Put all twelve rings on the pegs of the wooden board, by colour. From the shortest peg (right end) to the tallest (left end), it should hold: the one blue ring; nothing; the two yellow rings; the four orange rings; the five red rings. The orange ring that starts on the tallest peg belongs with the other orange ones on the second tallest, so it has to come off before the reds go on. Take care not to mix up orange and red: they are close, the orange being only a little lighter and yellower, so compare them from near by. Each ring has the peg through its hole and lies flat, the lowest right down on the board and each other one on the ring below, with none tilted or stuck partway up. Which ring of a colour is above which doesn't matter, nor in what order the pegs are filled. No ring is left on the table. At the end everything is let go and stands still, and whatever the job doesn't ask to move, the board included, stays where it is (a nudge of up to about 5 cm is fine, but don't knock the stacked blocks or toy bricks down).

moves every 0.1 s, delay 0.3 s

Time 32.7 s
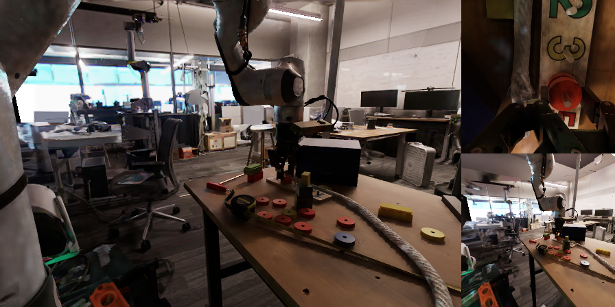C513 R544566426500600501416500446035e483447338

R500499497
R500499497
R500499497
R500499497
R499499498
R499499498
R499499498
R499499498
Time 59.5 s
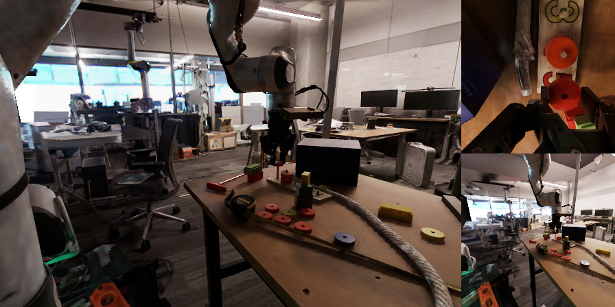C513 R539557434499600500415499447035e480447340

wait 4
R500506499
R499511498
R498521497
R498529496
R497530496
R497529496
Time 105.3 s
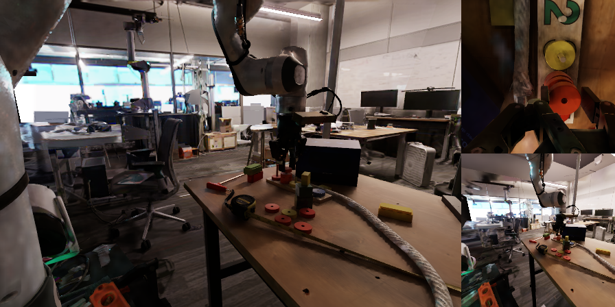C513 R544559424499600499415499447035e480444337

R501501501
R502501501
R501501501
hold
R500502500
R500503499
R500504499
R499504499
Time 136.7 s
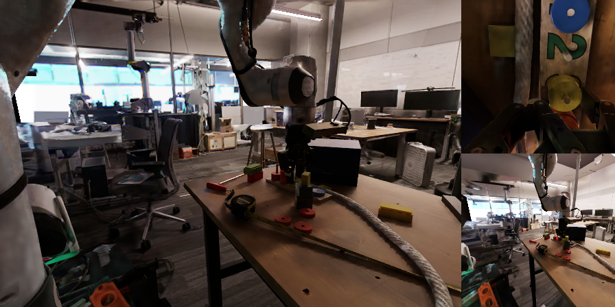C513 R549567417500600500416500445035e483445336

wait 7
R500499499500500500514
R500500500500500500512
R500500500500500500512
R500499500500500500507
R497485497
R494471493
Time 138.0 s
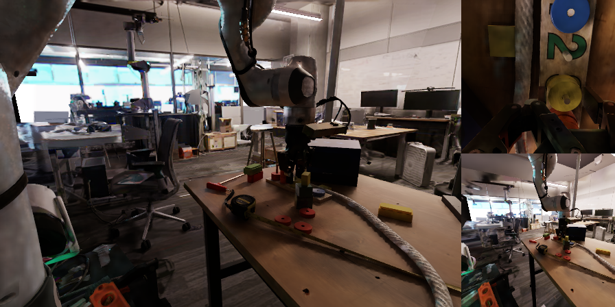C513 R549567417500600500416500445044e482445335

R492449490500501500500
R490432487
R483431471499507501500
R477438457499511501500
R469461437499517502500
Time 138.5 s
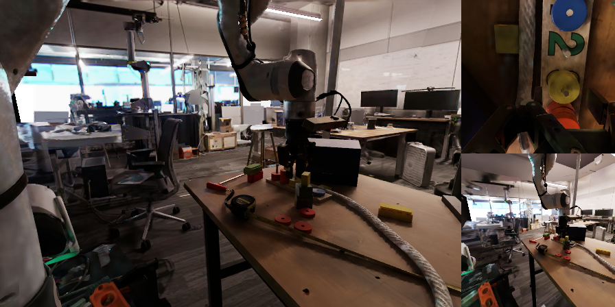C513 R549560418501600501416501445047e480442333

R464480422500521503500
R459493414500524503500
R458498412502525502500
R459502420503523501500
R461504427503521501500
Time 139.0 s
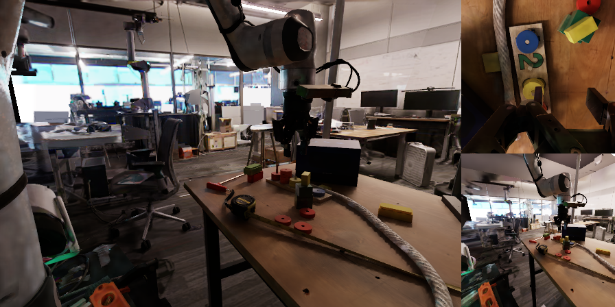C513 R544543402502600498408501460047e469430321

R467514443503517500500
R473525456504514500500
R481536472504510500500
R488544484503507501500
R494544493503504501500
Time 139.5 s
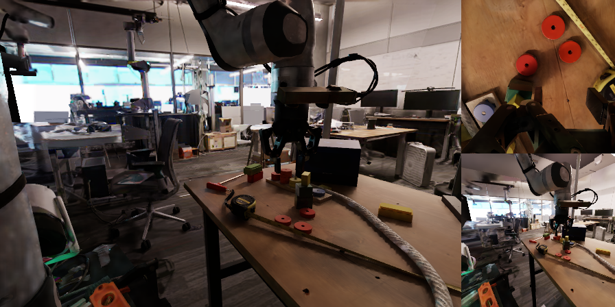C513 R533547375500600497401500485047e458422307

R500544500502503501500
R503537503
R505530504
R506519505
R506511505
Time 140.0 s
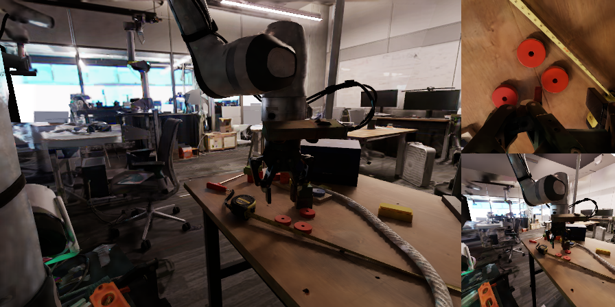C513 R528562368501600498400500491047e459422308

R506504505
R506501505
R506500505
R506500505
R506500505
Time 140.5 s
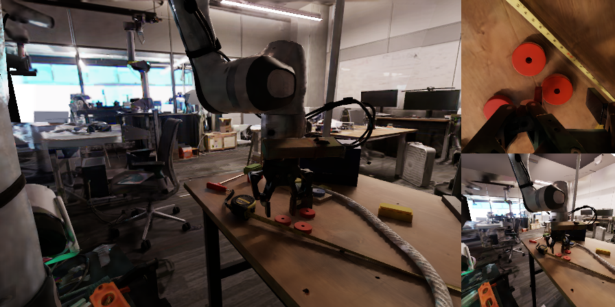C513 R528569367500600498400500491047e463424311

R506500504
R505500504
R504501503
R502501503
R500501502
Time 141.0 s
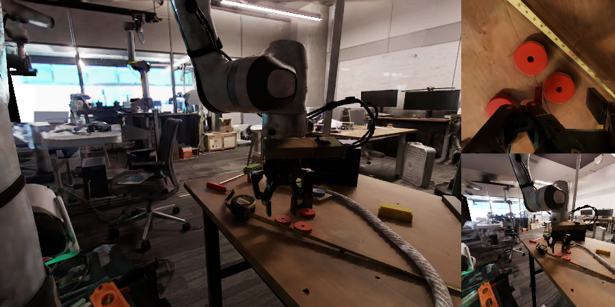C513 R528568368500600499400500493047e463424311

hold
hold
hold
hold
hold
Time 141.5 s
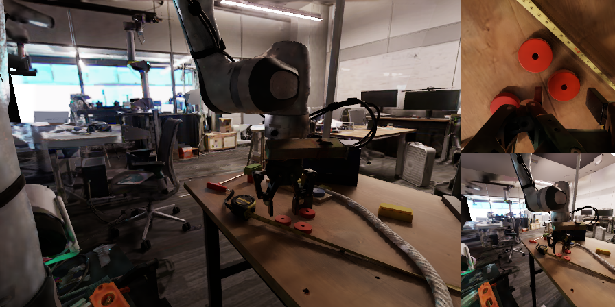C513 R529569369500600500400500493047e464425312

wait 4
R499504499
R499509499
R499512499
R499514499
R500511500
R501508500
R501505501
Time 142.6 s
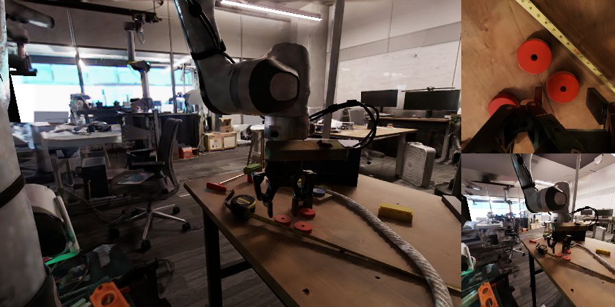C513 R529570369499600499400499492047e465425313

R502503501
R502503501
R502503501
R501503501
R500503500
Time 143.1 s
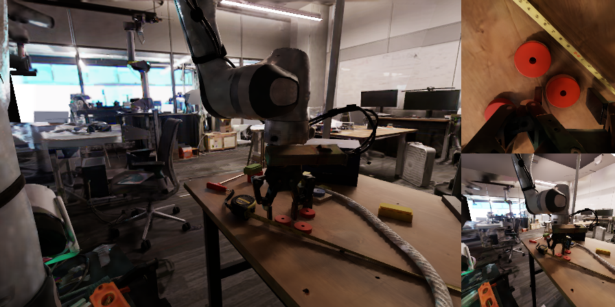C513 R529572368499600499400499492047e466426313

R499502500
hold
hold
hold
hold
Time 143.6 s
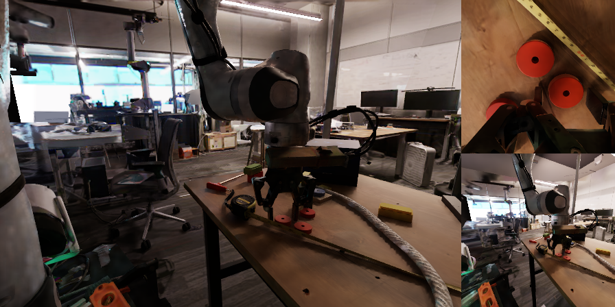C513 R529572369500600500400500492047e466426314

R499499499500500500460
R499499499500500500460
R499499499500500500460
R499499499500500500463
R499499499500500500464
R499499499500500500464
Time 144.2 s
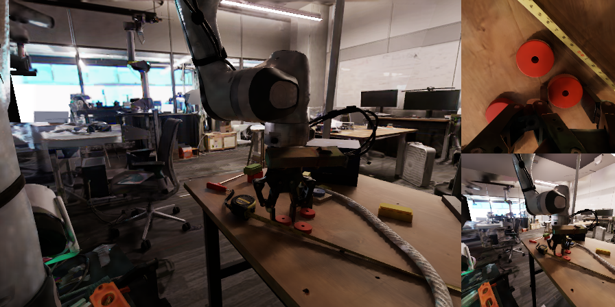C513 R529573369500600500400500492036e466426314

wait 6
R496485497
R493471494
R495449502500498500490
R496431509500497500490
R500429530500493500490
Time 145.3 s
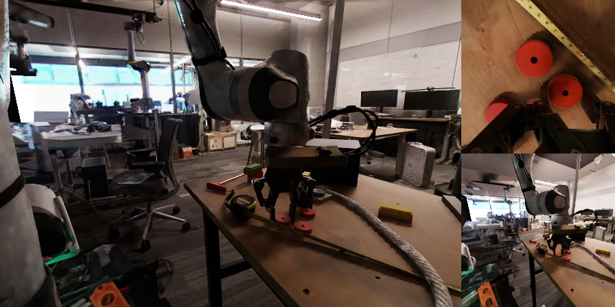C513 R529572369500600500400500492036e465425313

R505433548500489500490
R510455570499485501490
R514476585498483502490
R519495595497482502490
R524508601496481503490
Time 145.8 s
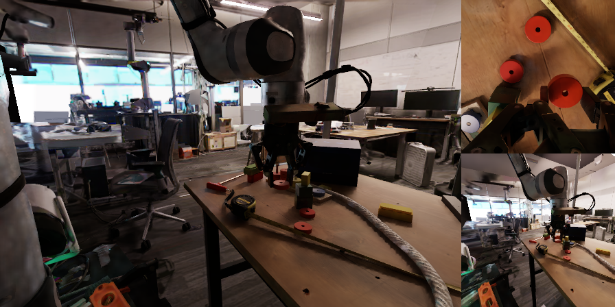C513 R529551376502600502401502485036e456422307

R526515599496481502490
R528516594495482502490
R527515582495484501490
R525512572495486500490
R522515557495489499490
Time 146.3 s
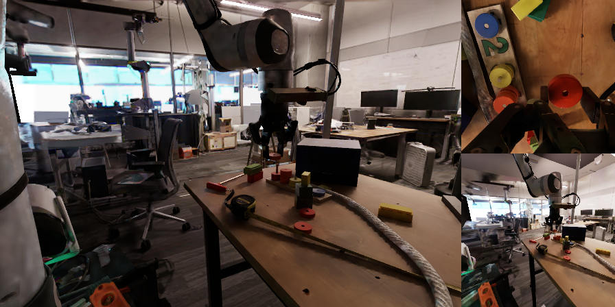C513 R530544408500600504407502463036e464427319

R520520545496491499490
R516525531496494499490
R514529521495496499490
R512525512495497499490
R510519507495498499490
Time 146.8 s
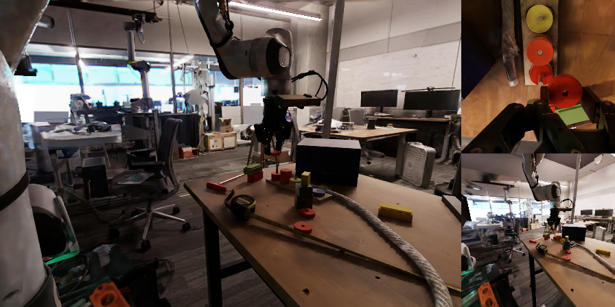C513 R534548431499600504414501449036e474438334

R509512505496499499490
R508508503496499498490
R508506503496499498490
R507506502496499498490
R507506502496499498490
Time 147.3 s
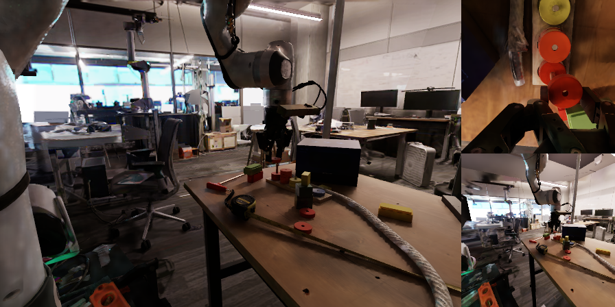C513 R536554434498600503415500447036e477443338

R507506502496499498490
R506506502497500499490
R504505502
R503503501
hold
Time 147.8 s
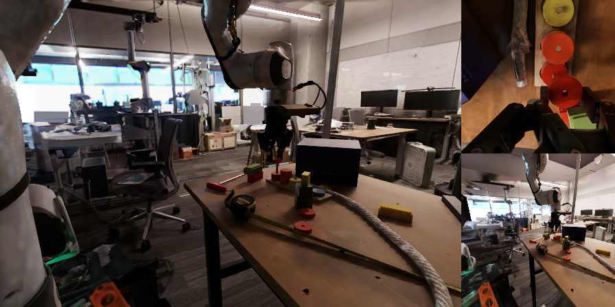C513 R536554435499600501416500445036e478444339

hold
R500498499
R499498498
R499499498
R499499498
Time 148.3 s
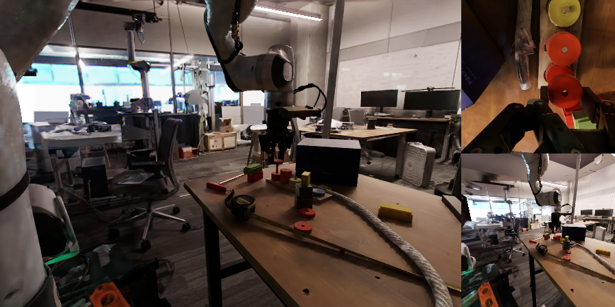C513 R538556435500600500416500445036e479446340

R499499498
R499499498
R499499498
R499499498
R499499499
R500499500
R500500500
R500501500
R500502500
R500502500
R500503500
R500503500
R500504500
R500504500
R499505500
R499505500
R500506500
R500506500
R500506500
R500507501
R500507501
R500507501
R501506502
R501505502
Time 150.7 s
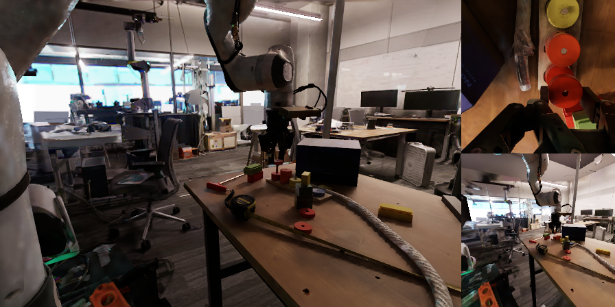C513 R538556435500600500416499446036e479446340

R501505502
R501505502
R501504502
R502503503
R502502503
R502500502
hold
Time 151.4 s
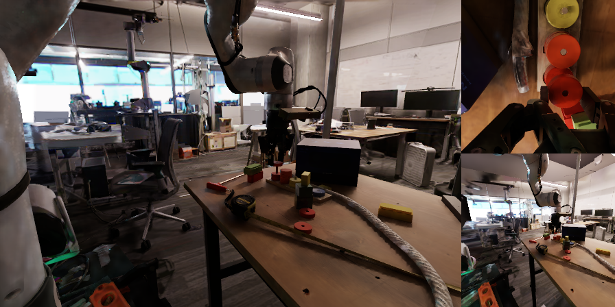C513 R537557435499600499416499446036e479446341

hold
R499504499
R498508497
R498515497
R498520497
R498517498
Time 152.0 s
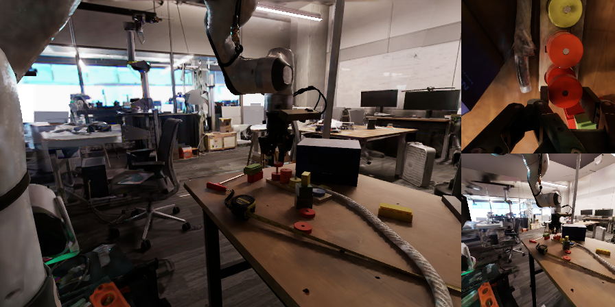C513 R538558435500600500416500446036e479447341

R499513498
R499507499
R499502499
hold
hold
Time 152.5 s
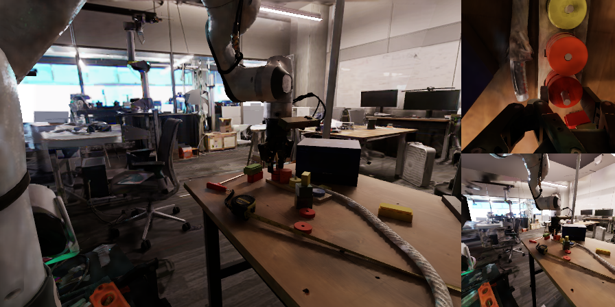C513 R537564435500600500416500446036e480448342

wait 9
R500500499500500500514
R500499500500500500512
R500499501500500500512
R500499501500500500506
R498485498
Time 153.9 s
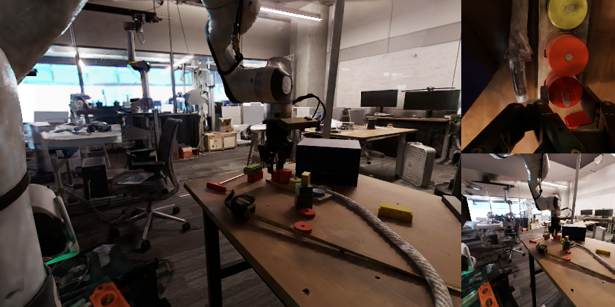C513 R537564435500600500416500446038e480448342

R496471494
R496451487500502500500
R495435480499504501500
R495435462499510501500
R495442447499514502500
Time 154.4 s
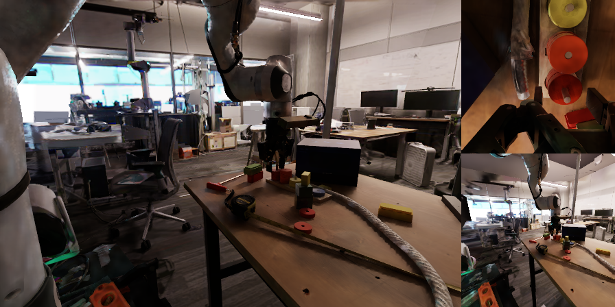C513 R537561435501600501416501446047e479447341

R494463429499520503500
R492481417500524504500
R491494408500527504500
R492499406502529503500
R491499407503530502500
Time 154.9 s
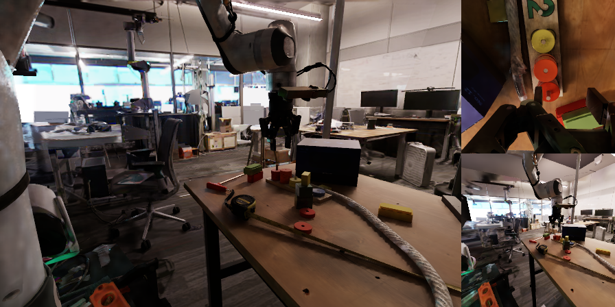C513 R539542422503600499409502459047e472435330

R490497410503530501500
R489501417503527501500
R489506424504525500500
R490519437504522500500
R492531447504519500500
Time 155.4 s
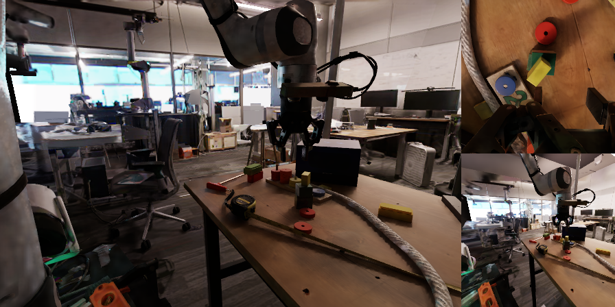C513 R540543387501600497400500494047e464425314

R494540461503515500500
R496545472503512501500
R499543484503509501500
R502541493502506501500
R505534500502504500500
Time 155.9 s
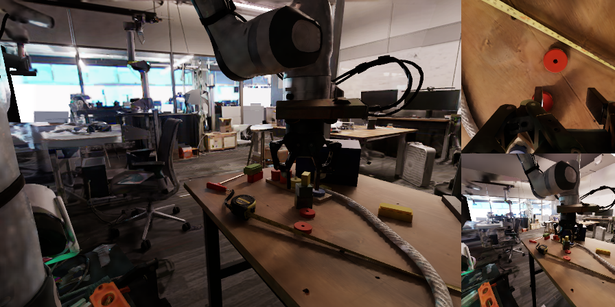C513 R538553363501600498402501519047e459422306

R507527504502502500500
R508517506
R508510506
R508504506
R508501506
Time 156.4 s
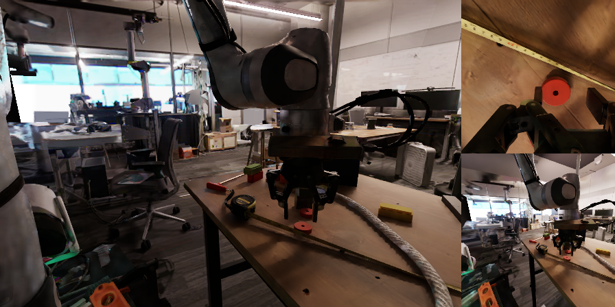C513 R536567358501600498403501524047e463424308

R508500506
R508500506
R508500506
R507500505
R505501505
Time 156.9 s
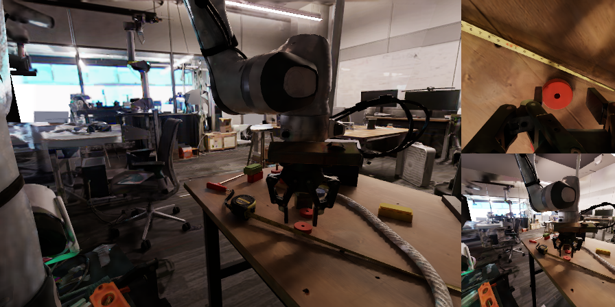C513 R536568358501600499403501525047e465424310

R503501503
R501501502
hold
hold
R498499499
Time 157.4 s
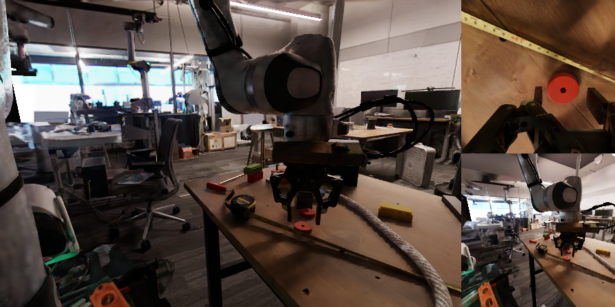C513 R538568360501600500403501526047e466425310

R498499499
R498499498
R498499498
R498499498
R498499499
R498499499
R498504499
R498509499
R498511499
R498513499
R499511500
R501508501
R502505501
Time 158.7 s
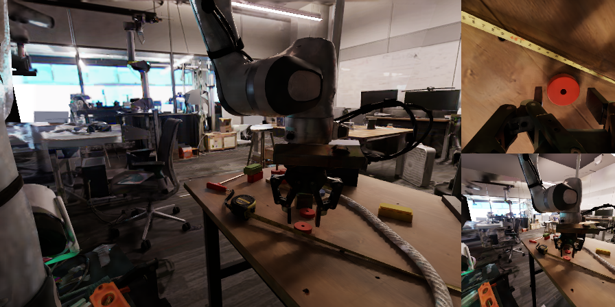C513 R538570360500600500403500525047e467425311

R503504502
R503503502
R503503502
R502503502
R501503501
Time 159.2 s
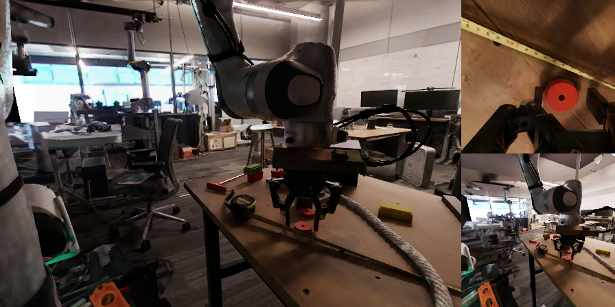C513 R537571359499600499403499525047e468426312

R500502500
hold
hold
hold
R499499500500500500460
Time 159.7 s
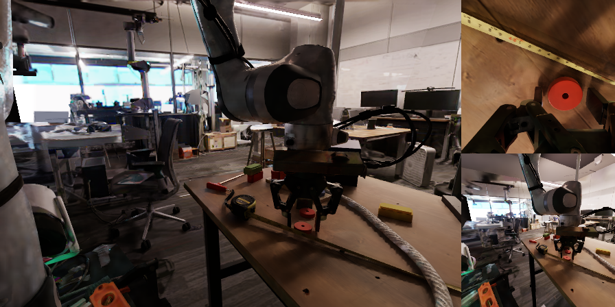C513 R538572360500600500403500525047e469426312

R499499500500500500460
R500499500500500500460
R500499500500500500463
R496485497500500500464
R493470495500500500464
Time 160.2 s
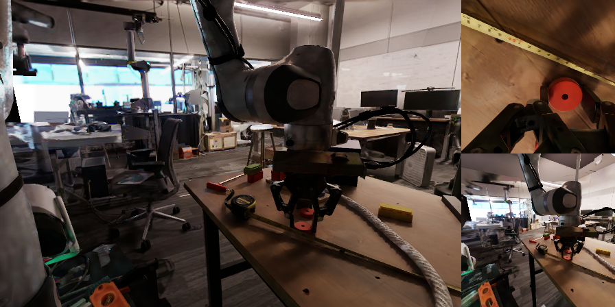C513 R538573360500600500403500525036e468426312

R493446500500499500490
R492424505499497501490
R493416522499492501490
R495416537499486500490
R498437558498480500490
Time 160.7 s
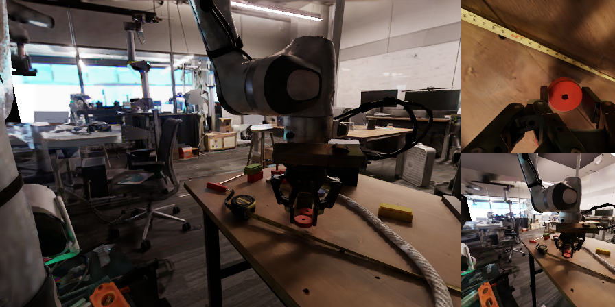C513 R538567360501600501403500525036e465425310

R500460572497476500490
R504483584496472501490
R508499592495470501490
R512508595495470501490
R515511595495470501490
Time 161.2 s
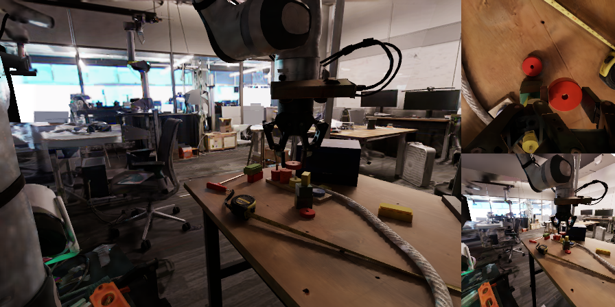C513 R535541378502600504400501505036e456421306

R516510588495472501490
R516508581495474500490
R515512569495478500490
R514516559495481499490
R513526546495485499490
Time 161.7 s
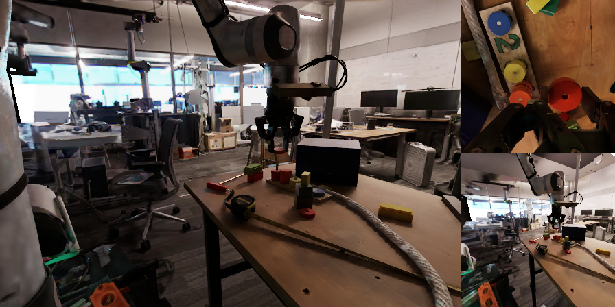C513 R534541412500600505405501468036e466429321

R512533535495488499490
R511534523495492499490
R510531515495494499490
R509521509496497498490
R509512506496498498490
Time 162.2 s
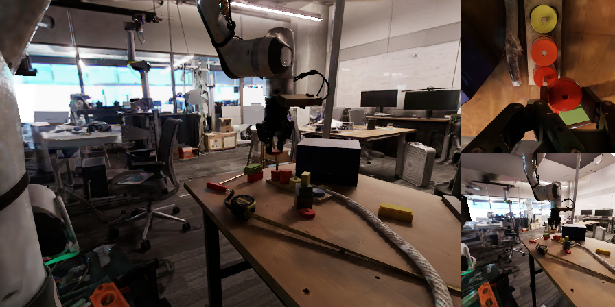C513 R535548431499600504414501449036e475439334

R508506505497499497490
R507503504497499497490
R506502503497499497490
R506502502497499497490
R506503501497499497490
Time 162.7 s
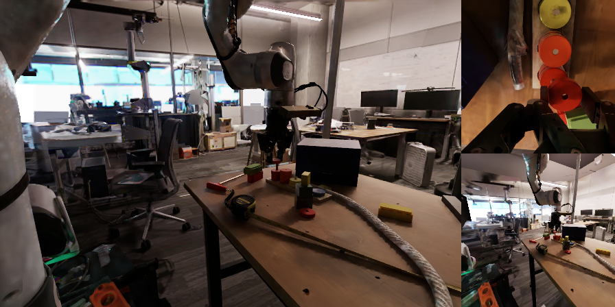C513 R536555433497600503416499446036e478444338

R506503501497499498490
R505503501497500498490
R504502501
R502501499
R501500498
R500499498
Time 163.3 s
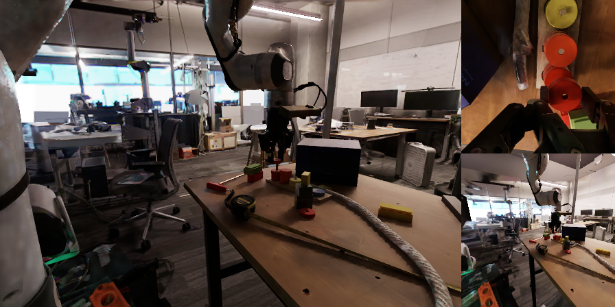C513 R537555434500600502417501444036e478444339

R500498498
R499499498
R499499499
hold
hold
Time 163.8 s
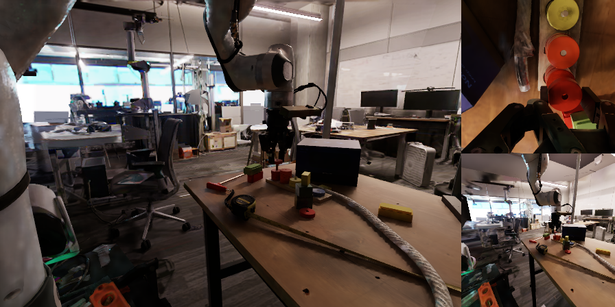C513 R538555434500600500416500445036e478445340

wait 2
R500500499
R501500500
hold
R501501500
R501502500
R500502500
R500503500
R500503500
R500504500
R500504500
R500505500
R500505500
R500505501
R500505501
R501505501
R501505501
R501505501
R501505501
R501505502
R501505502
R501504502
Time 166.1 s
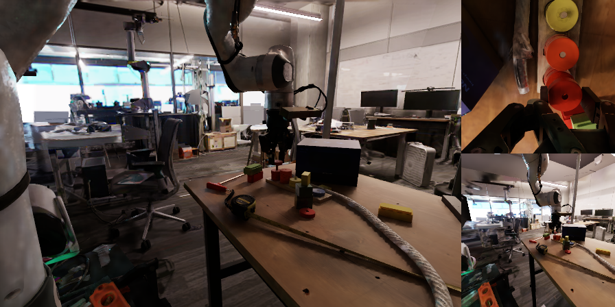C513 R538556434500600499416499446036e479446340

R501503502
R502501503
R501500502
hold
hold
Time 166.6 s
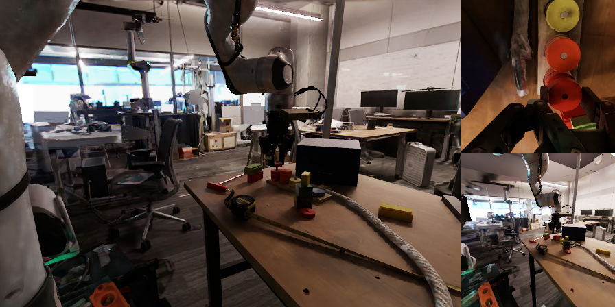C513 R538558434500600499416499446036e479446340

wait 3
R500505500
R500510500
R500512500
R499513499
R499510499
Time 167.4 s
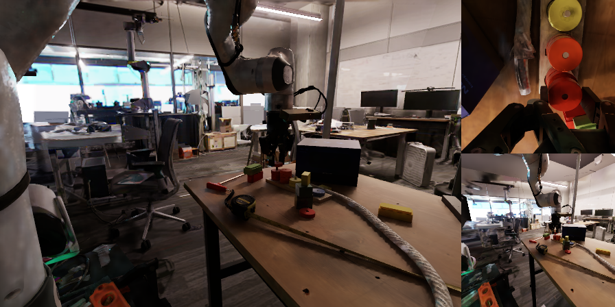C513 R538558435500600500416500446036e479447340

R499506499
R499503498500500500514
R499501498500500500512
R499501498500500500512
R499501498500500500506
